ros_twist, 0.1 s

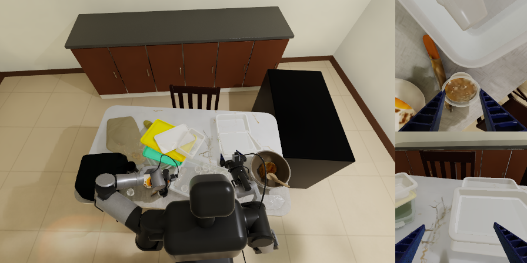R 438 -210 173, 96 16 -25, 16 -99 -2, 103. L 252 242 39, 0 1 -100, -86 -51 0, 52. Camera -88 31 1330, 52 -4 -85, -7 -100 0

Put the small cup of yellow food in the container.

right_twist: {linear: {x: 0.000, y: 0.000, z: 0.000}, angular: {x: 0.00, y: 0.00, z: 0.00}}
right_gripper: {position: 0.103}
left_twist: {linear: {x: 0.003, y: 0.001, z: 0.009}, angular: {x: 0.00, y: 0.00, z: 0.00}}
left_gripper: {position: 0.051}
